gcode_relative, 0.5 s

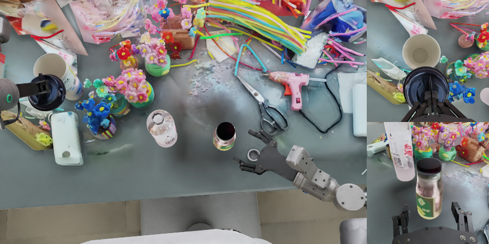R 269 -138 79, 56 80 -23, 82 -57 0, 71. L 410 313 234, 38 -4 -92, 7 -99 7, 2. Camera 151 -24 912, 23 4 -97, -6 -100 -6

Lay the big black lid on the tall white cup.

T1 G91 G1 X0.0 Y0.0 Z0.0 A0.0 B0.0 C0.0 S72.4
T2 G91 G1 X16.4 Y2.7 Z-0.9 A0.1 B0.1 C0.0 S0.0
